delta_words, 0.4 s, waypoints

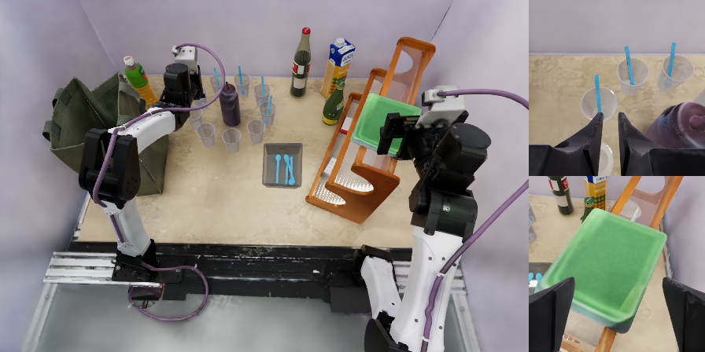R 311 522 391, 5 24 97, 100 -9 -3, 90. L -223 706 715, 4 30 95, 100 -2 -4, 15. Camera 890, 0 89 46, 100 0 0

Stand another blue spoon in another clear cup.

R right 0 tipaway 0 L right 112 down 44 near 135 tipnear 18 close 1
